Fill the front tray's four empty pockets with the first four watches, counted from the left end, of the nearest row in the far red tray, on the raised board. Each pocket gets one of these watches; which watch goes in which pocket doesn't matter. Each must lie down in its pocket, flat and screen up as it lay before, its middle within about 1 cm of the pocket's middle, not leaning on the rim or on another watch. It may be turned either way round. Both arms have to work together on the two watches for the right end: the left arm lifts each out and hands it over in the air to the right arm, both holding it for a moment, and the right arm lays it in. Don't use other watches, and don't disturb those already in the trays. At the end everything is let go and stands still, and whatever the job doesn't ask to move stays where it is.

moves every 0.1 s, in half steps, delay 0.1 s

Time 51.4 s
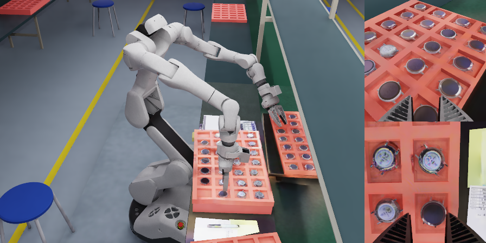C535 R546797552501600500495500400044e482680582 L639796672543566439419499442034e547722785 E500555

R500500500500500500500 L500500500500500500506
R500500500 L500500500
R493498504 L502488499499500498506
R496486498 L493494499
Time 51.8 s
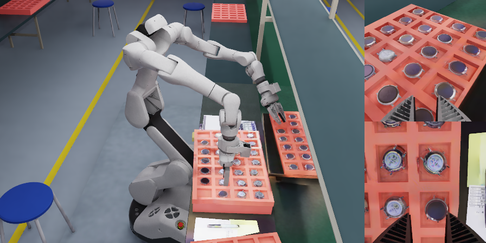C535 R546790554501600500495500400044e482676582 L637791672543566438418500442027e546721786 E500555

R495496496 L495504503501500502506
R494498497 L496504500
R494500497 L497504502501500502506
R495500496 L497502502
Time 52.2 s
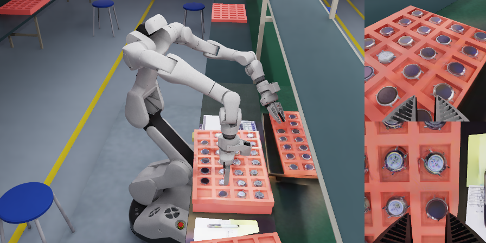C535 R547789554501600500495500400044e482674582 L637790672543565438418500443022e546721786 E500555

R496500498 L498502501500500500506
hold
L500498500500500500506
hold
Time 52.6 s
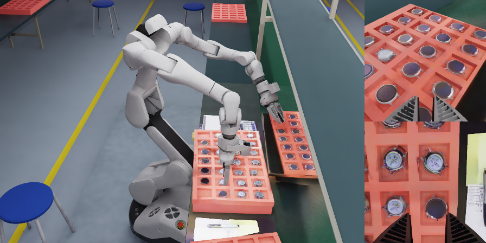C535 R546789554500600500495500400044e482674582 L636791672543566438418500443017e546721786 E500555

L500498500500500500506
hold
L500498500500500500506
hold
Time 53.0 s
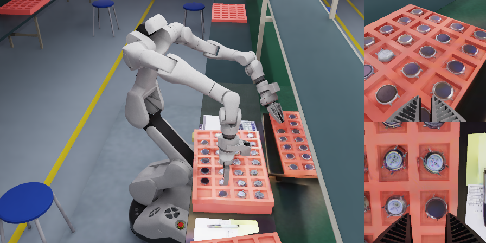C535 R546789554500600500495500400044e482674582 L636791672543566438418500443012e546721786 E500555

L500498500500500500506
hold
L501500502500500500506
hold
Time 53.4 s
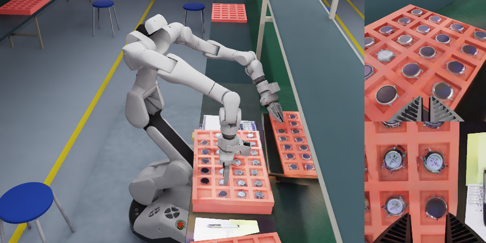C535 R546789554500600500495500400044e482674582 L636791672543566438418500443007e546721786 E500555

L500500500500500500506
hold
L500500500500500500506
hold
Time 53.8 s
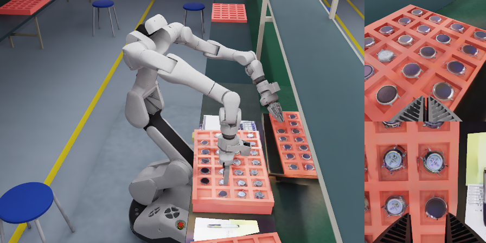C535 R546789554500600500495500400044e482674582 L636791672543566438418500443002e546721786 E500555

L500500500500500500506
hold
hold
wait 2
L498504505500502500540
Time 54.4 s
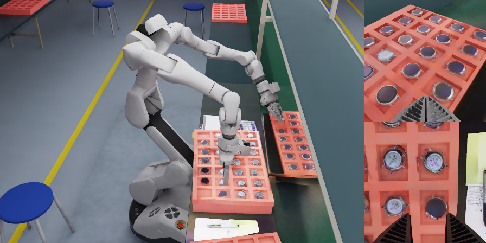C535 R546789554500600500495500400044e482674582 L636790672543566438418500443000e546721787 E500555

L499506510501504502540
L499514523503510501532
L499516531505514502513
L503512533505514502506
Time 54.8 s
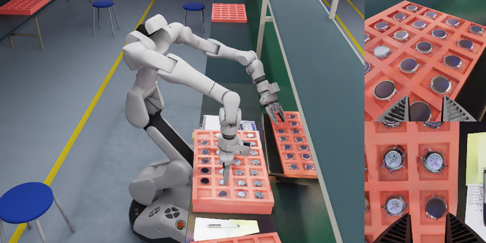C535 R546789554500600500495500400044e482674582 L635792673539567437416499446042e546719787 E500555

L505506529503512501500
L507504521502508499500
L505504513502506499500
L503498505
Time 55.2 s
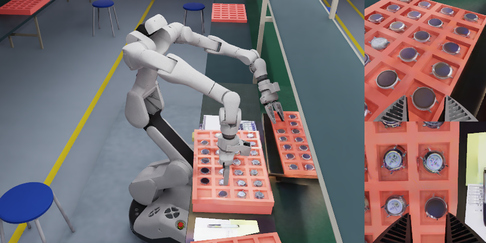C535 R546789554500600500495500400044e482674582 L635795679532570436411499454047e547714789 E500555

L505496502
L504498500
hold
hold
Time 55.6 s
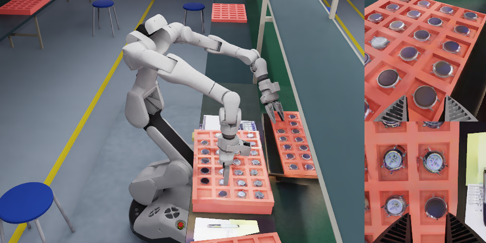C535 R546789554500600500495500400044e482674582 L635795680532570436411499455047e548713789 E500555

hold
hold
hold
L500498500500500500495
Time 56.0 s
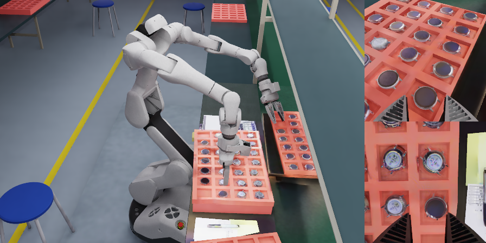C535 R546789554500600500495500400044e482674582 L635795680532570436411499455047e548713789 E500555

L500498500500500500495
hold
hold
hold
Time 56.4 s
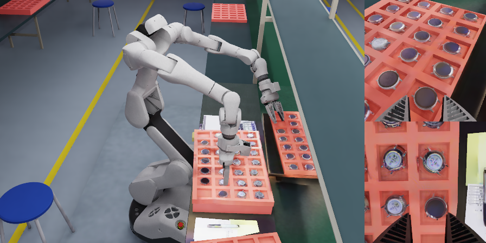C535 R546789554500600500495500400044e482674582 L635795680532569436411499455042e548714789 E500555

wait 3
L502506495499494498500
L503512489499490498500
L500528479497486499500
L504532475495480498500
L499530478496484500500
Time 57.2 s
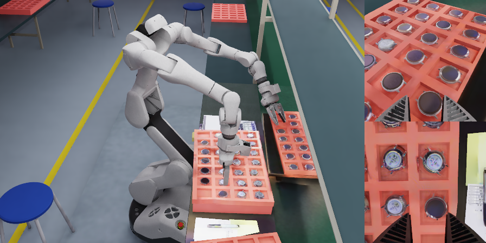C535 R546789554500600500495500400044e482674582 L638797678538568437414501449042e547717788 E500555

L495526482498490501500
L500522484
L500526484
L508520491
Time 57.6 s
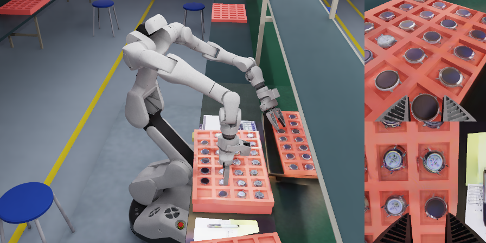C535 R546789554500600500495500400044e482674582 L638802674543567439418500442042e546723785 E500555

L510510490
L511504496
L514498501
L514496504
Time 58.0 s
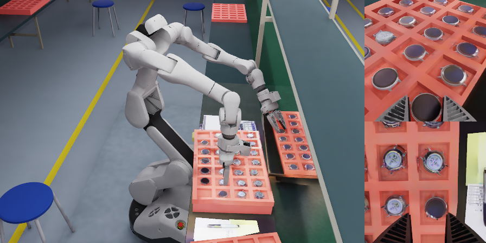C535 R546789554500600500495500400044e482674582 L639805673543567440419500442042e547725783 E500555

L509498504
L502500499
L496500498
L496504498
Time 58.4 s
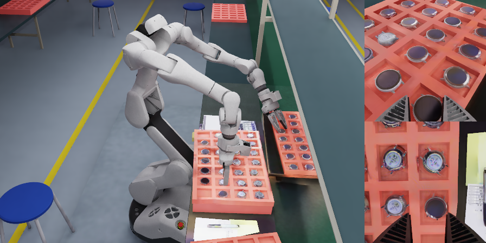C535 R546789554500600500495500400044e482674582 L641805673543567439419500442042e547724783 E500555

L497508499
L498506501
L501504502
L501504502
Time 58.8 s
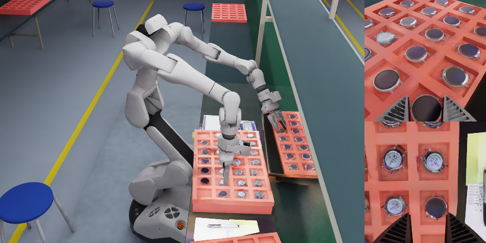C535 R546789554500600500495500400044e482674582 L640805672543567439419500442042e547725782 E500555

hold
hold
hold
hold
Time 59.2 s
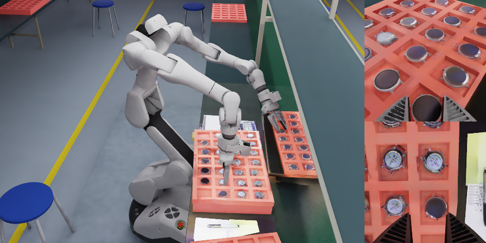C535 R546789554500600500495500400044e482674582 L640805673543567439419500442042e547725782 E500555

hold
L498500501
hold
L497500499
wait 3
